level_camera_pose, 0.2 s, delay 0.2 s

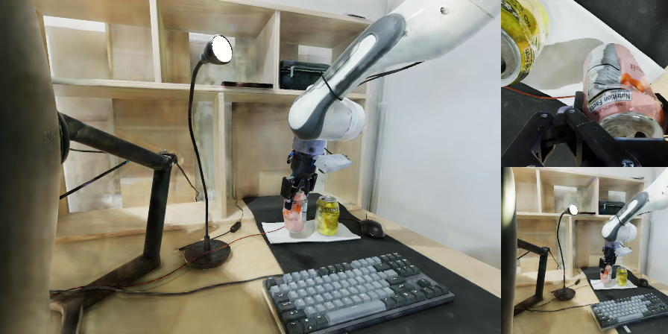R 138 223 640, -13 98 15, -75 0 -66, 67. Camera 339, 0 16 99, 100 0 0
R534556410487598515425500434067

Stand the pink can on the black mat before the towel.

R539555395487598515425500434067
